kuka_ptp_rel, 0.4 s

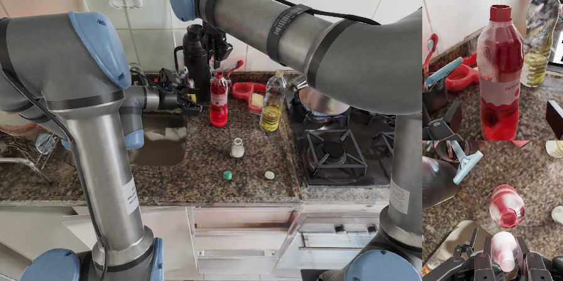R joints -53 -115 -69 -84 91 87, 620 6 277, 2 5 -100, -77 -64 -5, 28. L joints -79 -122 -122 5 23 56, 600 41 142, 38 -86 -34, -91 -41 0, 87. Camera -114 1 758, 65 1 -76, 1 -100 -1

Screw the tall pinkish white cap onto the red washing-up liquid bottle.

R: PTP_REL {A1 0.31, A2 -0.30, A3 1.23, A4 -2.76, A5 -0.89, A6 -0.12}
R: GRIP(0.0)
L: GRIP(87.5)
